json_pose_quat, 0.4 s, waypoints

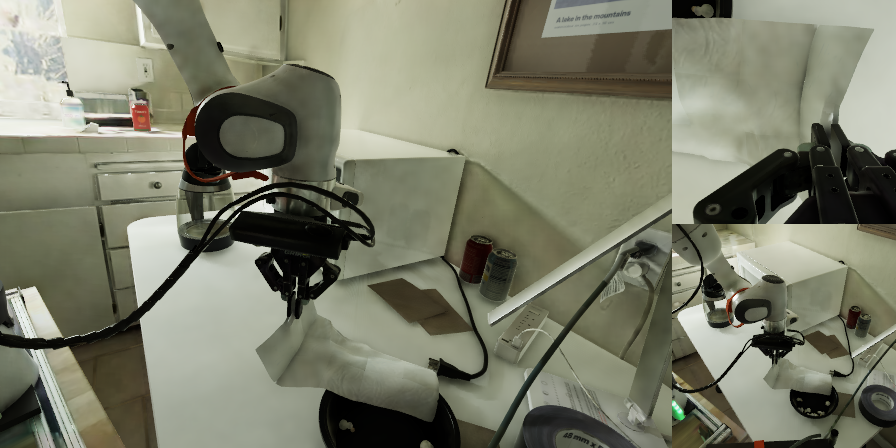R 360 -206 119, -1 0 -100, -50 87 1, 8. Camera 46 -537 444, 71 60 -36, 67 -74 9
{"arm": {"position": [0.360, -0.206, 0.119], "rotation": [0.007, 0.259, -0.966, -0.001], "gripper": 0.008}}

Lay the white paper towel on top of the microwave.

{"arm": {"position": [0.358, -0.204, 0.123], "rotation": [0.003, 0.255, -0.967, -0.001], "gripper": 0.000}}
